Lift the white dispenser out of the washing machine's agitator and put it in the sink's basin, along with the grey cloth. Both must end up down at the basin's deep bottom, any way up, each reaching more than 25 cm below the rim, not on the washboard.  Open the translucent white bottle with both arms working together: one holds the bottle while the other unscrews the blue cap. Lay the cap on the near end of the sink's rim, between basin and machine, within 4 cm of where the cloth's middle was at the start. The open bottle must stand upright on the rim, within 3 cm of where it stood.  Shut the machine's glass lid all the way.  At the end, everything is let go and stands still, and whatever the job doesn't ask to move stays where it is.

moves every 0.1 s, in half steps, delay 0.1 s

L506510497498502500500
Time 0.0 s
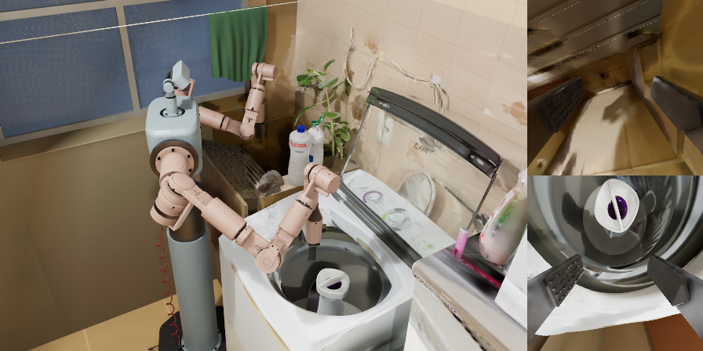C534 R538779545502600502515502401082e506745504 L492777748501600504485496599082e480748703

L511522493496504499500
L524548485490512501500
L537570479486518500500
L548590472484522500500
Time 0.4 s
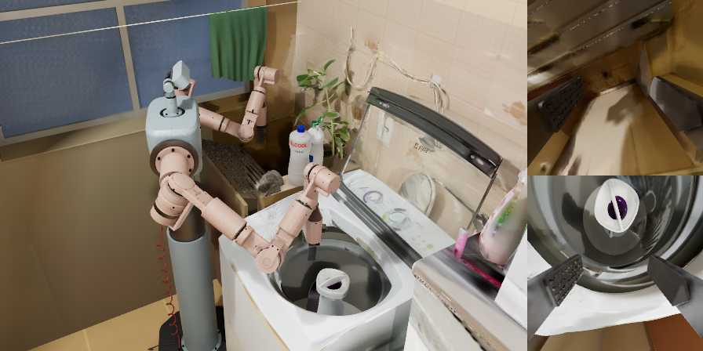C534 R538779545502600502515502401082e506745504 L498785746502600498493502600082e478751702

L555604467480524499500
L556606463480530499500
L558606462482534499500e483540522
L560604458482546497500e485542532
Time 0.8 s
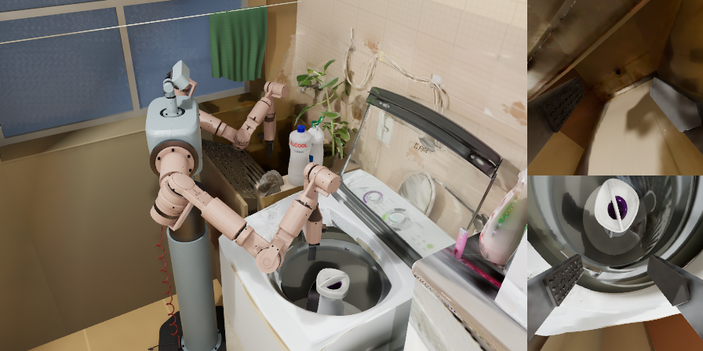C534 R538779545502600502515502401082e506745504 L511807737501599484516516597082e475756702

L558602460482554496500
L557602455484558496500
L553600453486562496500
L538588457496568497500
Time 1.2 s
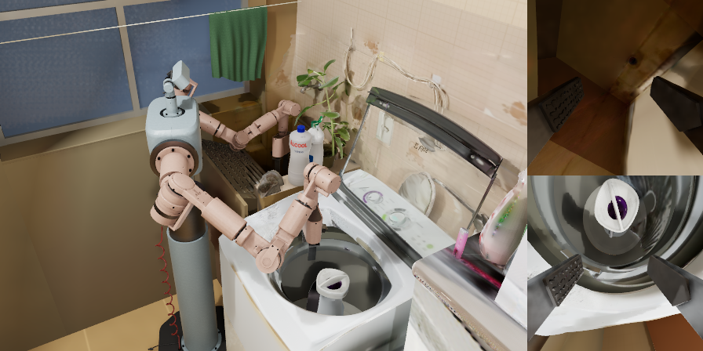C534 R538779545502600502515502401082e506745504 L524831727493596474562525575082e474761708

L528576459505572497500
L521562465506562497500
L516548474506548499500
L510530483504532499500
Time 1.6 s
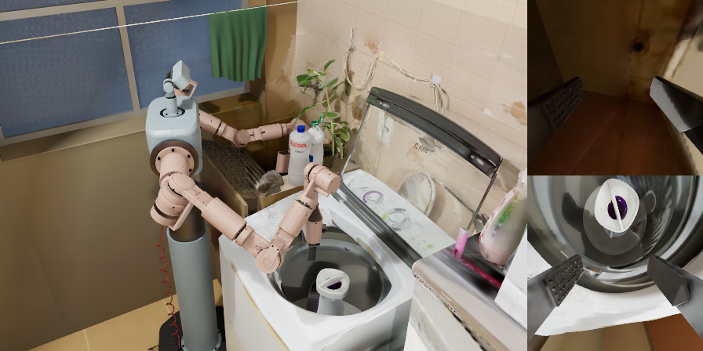C534 R538779545502600502515502401082e506745504 L528843720485597481586522546082e475761710

L507518491502518498500
L503508496500508500500
Le503492492
Le501492492
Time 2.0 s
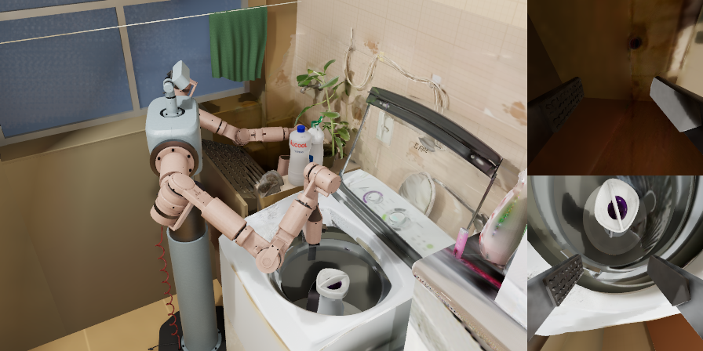C534 R538779545502600502515502401082e506745504 L528845719484597484590521538082e476759710

hold
hold
hold
L504500503502502498500e500500498
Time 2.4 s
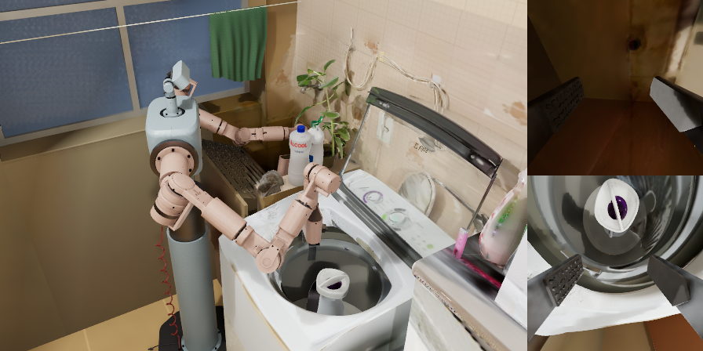C534 R538779545502600502515502401082e506745504 L528845719484597484590521538082e477758710

L509504505505512497500e504494501
L517510510506526497500e511486508
L522516517508538497500e516478516
L527518522511548495500e518474519
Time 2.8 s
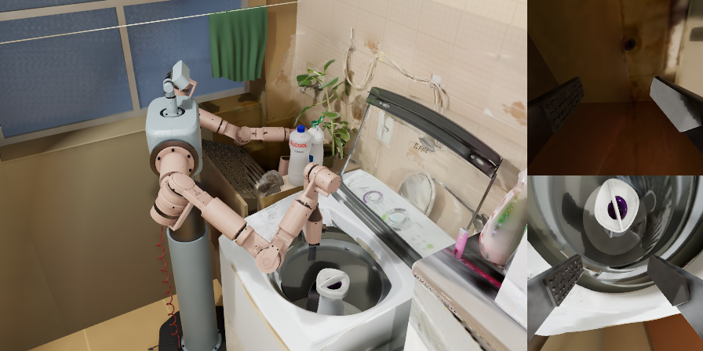C534 R538779545502600502515502401082e506745504 L532848721484598492597517517082e479755712

L533516525513554494500e520470519
L531518525513560496500e521466521
L529518524512566498500e523460525
L523518521512568500500e521460525
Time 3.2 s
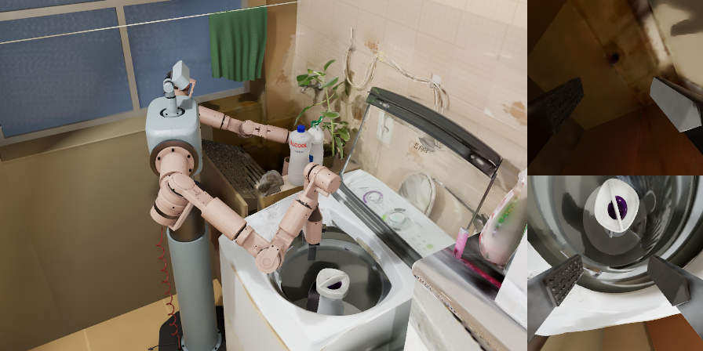C534 R538779545502600502515502401082e506745504 L538853726487599508595515472082e483748716

L521516523510568499500e519460523
L514516516508566501500e517460521
L506514515506560503500e518458517
L501510518506552503500e514466516
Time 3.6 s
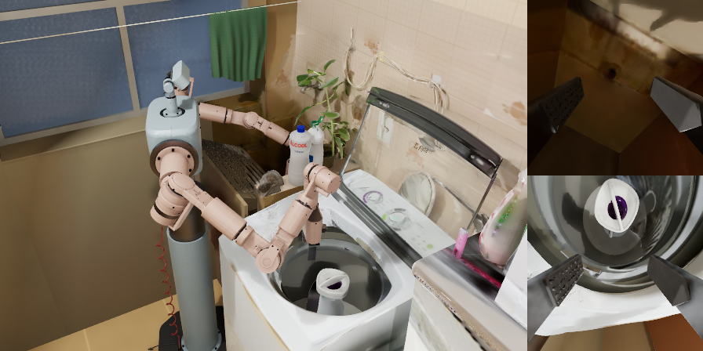C534 R538779545502600502515502401082e506745504 L539856728491598517575518436082e486742720

L497508508503542505500e508474513
L499504504502532502500e505482509
L500504500500518500500e505484507
L500498500500506500500e502494502
